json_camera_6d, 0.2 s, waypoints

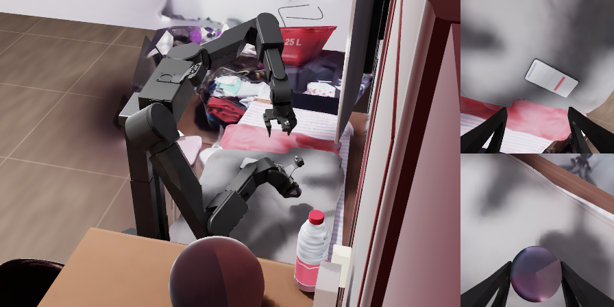R 228 132 2104, 59 47 66, 38 56 -74, 54. L 180 -75 2175, -1 80 60, -99 9 -12, 69. Base. Camera 1478, 0 -80 -61
{"right": {"position": [0.228, 0.132, 2.104], "rotation": [0.709, -0.688, -0.154, 0.379, 0.557, -0.739], "gripper": 0.054}, "left": {"position": [0.180, -0.075, 2.175], "rotation": [0.150, 0.595, -0.790, -0.989, 0.085, -0.124], "gripper": 0.069}, "base": [0.000, 0.000, 0.000]}

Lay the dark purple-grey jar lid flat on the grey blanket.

{"right": {"position": [0.238, 0.130, 2.133], "rotation": [0.710, -0.686, -0.159, 0.378, 0.562, -0.736], "gripper": 0.012}, "left": {"position": [0.185, -0.082, 2.168], "rotation": [0.070, 0.606, -0.793, -0.998, 0.036, -0.061], "gripper": 0.068}, "base": [0.000, 0.000, -0.001]}
